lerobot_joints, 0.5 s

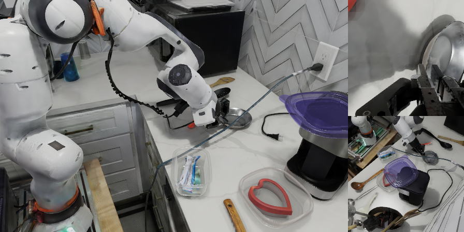R joints 34 7 -23 -133 90 178 3, 611 35 31, 63 12 -77, 76 12 64, 14. Camera 118 -554 592, 35 74 -58, 90 -44 -2
{"j1.pos": 34.3, "j2.pos": 7.2, "j3.pos": -23.1, "j4.pos": -132.7, "j5.pos": 90.1, "j6.pos": 177.9, "j7.pos": 2.9, "grip.pos": 16}

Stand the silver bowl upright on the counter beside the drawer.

{"j1.pos": 33.4, "j2.pos": 8.8, "j3.pos": -23.1, "j4.pos": -131.1, "j5.pos": 91.3, "j6.pos": 175.9, "j7.pos": -0.8, "grip.pos": 15}
